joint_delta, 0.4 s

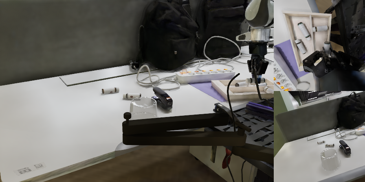R joints -57 14 29 -160 -15 157 -76, 282 -117 78, -21 10 -97, -86 45 23, 23. Camera -370 870 471, 79 -47 -38, -51 -86 0

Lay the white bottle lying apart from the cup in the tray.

R482504484513481483458478
